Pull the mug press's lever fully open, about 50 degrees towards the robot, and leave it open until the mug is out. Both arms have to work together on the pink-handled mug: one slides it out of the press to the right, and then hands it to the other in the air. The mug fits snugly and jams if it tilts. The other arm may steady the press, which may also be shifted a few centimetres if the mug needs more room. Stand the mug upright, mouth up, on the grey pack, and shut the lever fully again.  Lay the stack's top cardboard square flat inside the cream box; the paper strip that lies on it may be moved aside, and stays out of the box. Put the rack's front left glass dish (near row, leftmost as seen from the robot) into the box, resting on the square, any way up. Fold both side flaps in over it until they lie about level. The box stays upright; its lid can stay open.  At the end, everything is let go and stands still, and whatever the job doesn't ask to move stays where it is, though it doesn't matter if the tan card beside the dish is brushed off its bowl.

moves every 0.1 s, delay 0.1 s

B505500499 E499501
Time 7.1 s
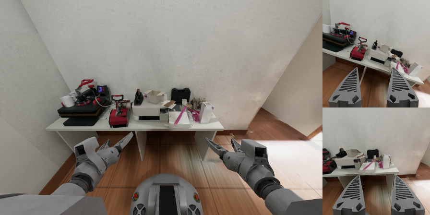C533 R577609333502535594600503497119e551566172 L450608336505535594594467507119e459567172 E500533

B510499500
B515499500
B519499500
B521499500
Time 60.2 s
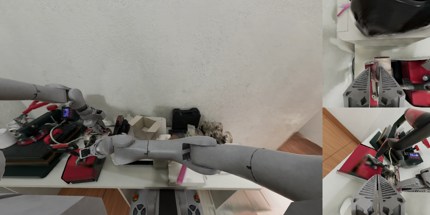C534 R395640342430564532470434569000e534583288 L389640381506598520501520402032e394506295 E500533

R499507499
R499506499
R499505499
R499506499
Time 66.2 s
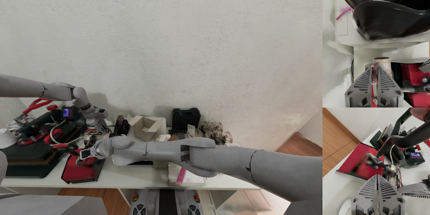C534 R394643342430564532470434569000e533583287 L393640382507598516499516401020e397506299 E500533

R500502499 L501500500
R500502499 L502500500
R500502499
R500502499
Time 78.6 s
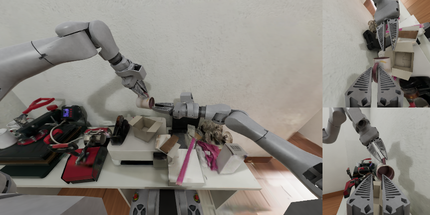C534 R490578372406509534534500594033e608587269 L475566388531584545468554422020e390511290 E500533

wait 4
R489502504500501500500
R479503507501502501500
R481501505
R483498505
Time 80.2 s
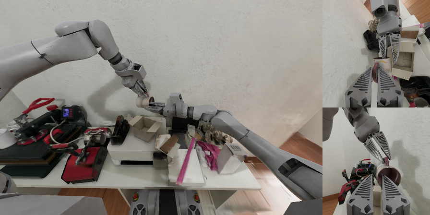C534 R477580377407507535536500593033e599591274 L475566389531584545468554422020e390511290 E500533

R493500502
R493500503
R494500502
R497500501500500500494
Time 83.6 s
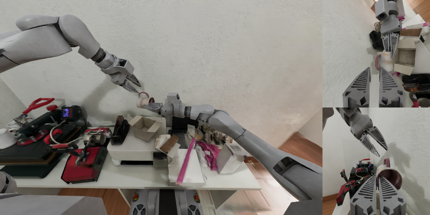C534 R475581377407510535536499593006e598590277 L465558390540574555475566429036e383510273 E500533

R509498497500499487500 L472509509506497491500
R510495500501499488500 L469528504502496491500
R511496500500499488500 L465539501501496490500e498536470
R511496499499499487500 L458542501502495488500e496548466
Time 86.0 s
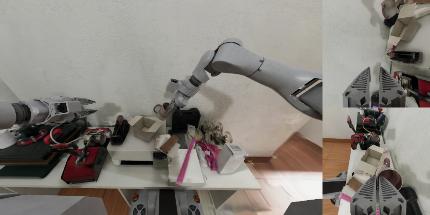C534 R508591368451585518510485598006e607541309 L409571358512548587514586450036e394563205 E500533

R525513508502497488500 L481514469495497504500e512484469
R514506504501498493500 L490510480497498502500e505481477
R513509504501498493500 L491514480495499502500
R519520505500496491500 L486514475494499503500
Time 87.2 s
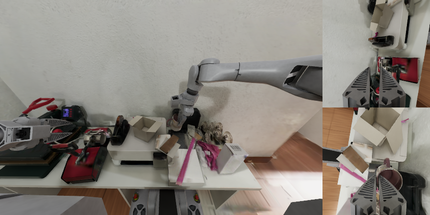C534 R530616371484598507487490599006e605530312 L390584331499566576507575435036e404547184 E500533

R519530505497491492500e491494506 L481521473492500502500
R511517505498494495500e493490505 L488514482494500501500
R509514508499494496500 L487513482494500501500e501479494
R513521509499492495500 L483516478493500502500e501475494
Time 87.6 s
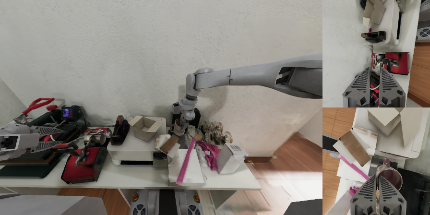C534 R536626372492600502476496597006e602529314 L383590324497572570505570428036e404539181 E500533

R516528504498492494500 L481519475492500502500
R510520502498494496500 L487513483495500501500
R506517501499497498500e493497504 L494506491
R504517501500498498500e494496503 L498502497e499483498
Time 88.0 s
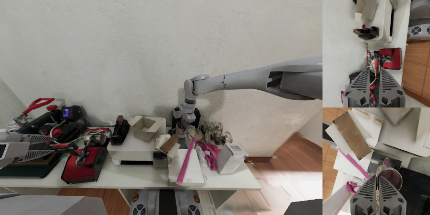C534 R541634372497600499468500595006e600531315 L379595317496576565504565424036e404533179 E500533

R501512505 L498501498e499481499
R500509505 L500503498
R502510502
R501510501
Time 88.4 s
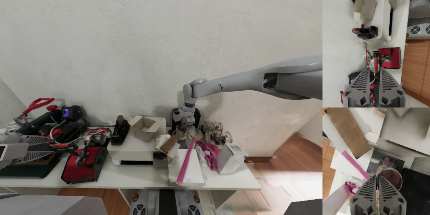C534 R542640373498600499467501594006e598531316 L378595317496577564504564423036e404529179 E500533

R501508502e496497502
R501507502e496495502 Le499491500
R499502504 Le499490500
R499503504
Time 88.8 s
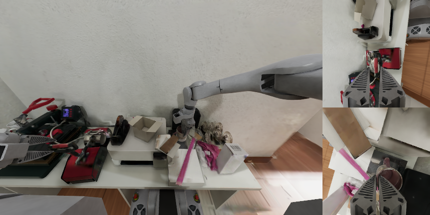C534 R542643373499600499466501594006e598531316 L378595317496577564504564423036e404528179 E500533

R500505502
R500504501
R501502501
hold
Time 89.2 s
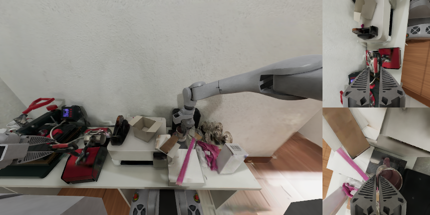C534 R542644373499600499466501594006e597531316 L378595317496577564504564423036e404527179 E500533

hold
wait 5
R500503500
R500505500
R500506500
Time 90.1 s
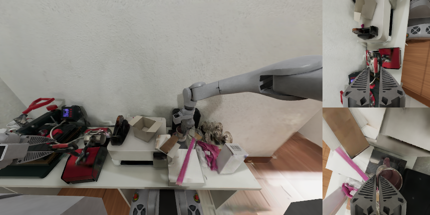C534 R542645373499600499467500594006e597532316 L378595317496577564504564423036e404527179 E500533

R500505500
R499505500
R499505500
R499506500
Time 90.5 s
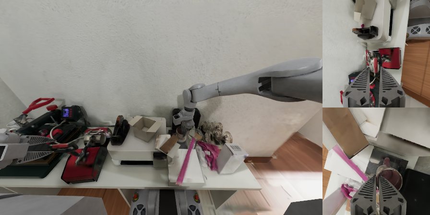C534 R542647373499600499467501594006e597533316 L378595317496577564504564423036e404527179 E500533

R500506500
R500500500
R500500500
R500499500
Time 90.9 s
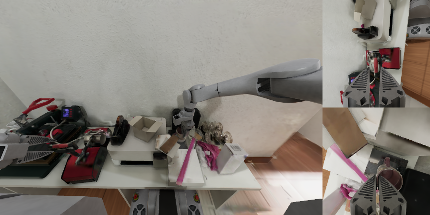C534 R542647374499600499467500594006e597533316 L378595317496577564504564424036e404527179 E500533

R501499499
R501499499
hold
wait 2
R500499500500500500529 L499507506499499500500
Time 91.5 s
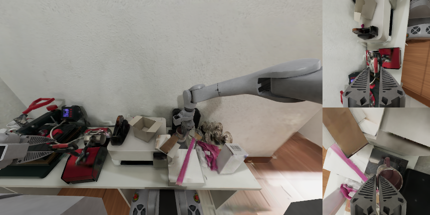C534 R542647374499600499467500594006e597533316 L378595317496577564504564424036e403527180 E500533

R500499500500500500529 L498515512
R500499500500500500520 L499517514
R500499500500500500505 L499514513
R500487500 L499510511
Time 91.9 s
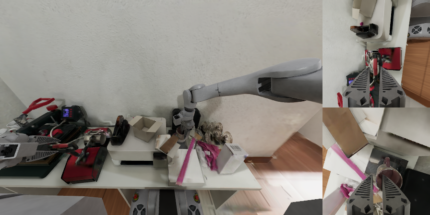C534 R542647374499600499467500594033e597532316 L378600321496577563505563423036e400527183 E500533

R500474500 L499508508
R496466497500498500507 L499507507
R491463493501496500507 L499507507
R492473494501497500500 L499505505
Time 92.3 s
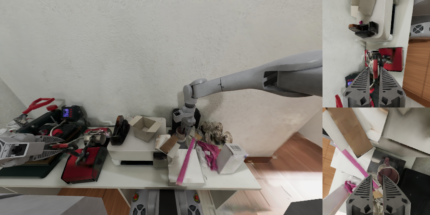C534 R542638372499600499464501593037e598528316 L378604324496577563505563423036e398528185 E500533

R489478489500495501516 L499502503500500501495
R484478481499491501515e501477499 L499500501500500501495
R480475478499489501509e500474499 L501500501500500500490
R478476480500488501517 L501500501500500500490
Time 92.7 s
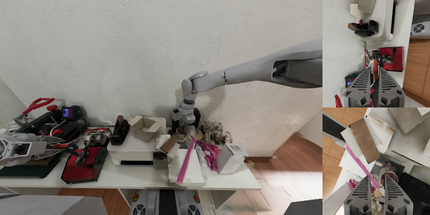C534 R536628365499600498454501589053e599520315 L377604324495577563505563423028e397529186 E500533

R476480477499488502516 L501500501500500500490
R476482475498488502510 L502500500500501500490
R474484476499488501508e491481502 L501499511500501500490
R472487475500488501507e488480503 L500499522500501500491
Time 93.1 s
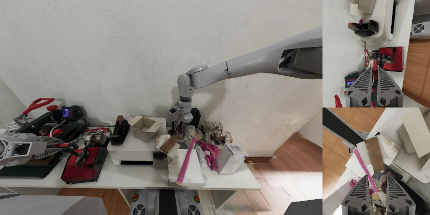C534 R527621355498600495440502580070e598513315 L377604325495577563505563423018e396529188 E500533

R472489477501488501500 L499499527500500500495e483510523
R471492476500488501500 L500501527500500500495e484512524
R469493476500487501500 L500503527500500500495
R469494475500488501500 L500504526499500500505
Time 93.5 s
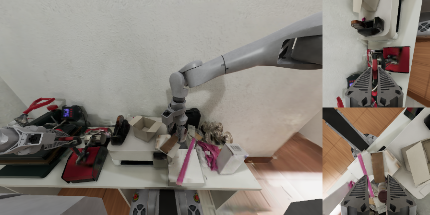C534 R517618346498600495428502569073e593508316 L376604336495577564505564423019e390532197 E500533

R480496485500493500500e486488503 L499508529
R491498494e491488500 L499510531
R498499501 L500508522
R498499501 L500508518e493506518
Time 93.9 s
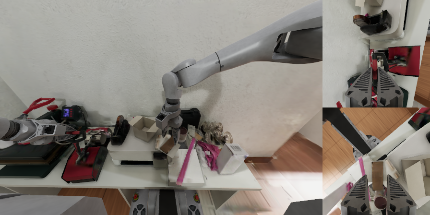C534 R512617342499600495423502564073e589506318 L376606347494577563505563423018e384532207 E500533

L500509517e494507517
L500509516
Re498492498 L501508513
Re498490498 L501506508
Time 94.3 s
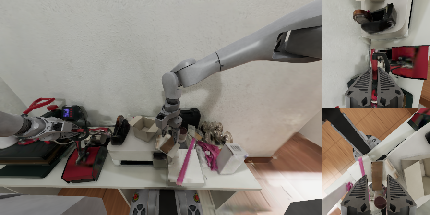C534 R512617342498600495423502564073e589505317 L375609353494577563505563423019e382533213 E500533

R499498502 L501505506
L501505506
L501505506
L501504505
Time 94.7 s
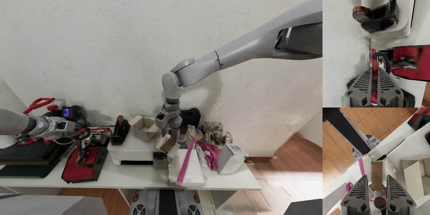C534 R512617342498600495423502564073e588503317 L375611356494577563505563423019e381533216 E500533

L501504505
L501504505
Re498492498 L501504505
Re498492498 L501503503
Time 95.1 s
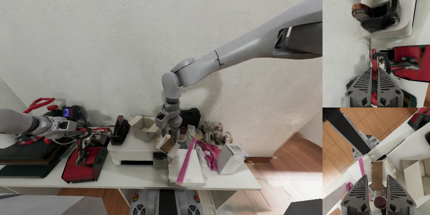C534 R512617342498600495424502565073e588502317 L375612357494578563505563423019e381533218 E500533

L501501502
hold
hold
hold
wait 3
